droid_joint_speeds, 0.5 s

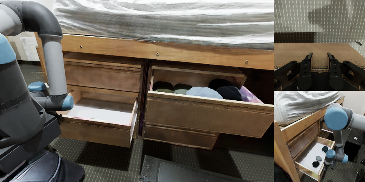R joints -150 -10 117 -203 -92 198, 312 326 -763, 11 3 -99, -21 98 0, 31. Camera -135 -374 -128, 83 28 -49, 34 -94 4

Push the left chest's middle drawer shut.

[-0.03, 0.03, -0.08, -0.08, -0.04, -0.04, 0.64]
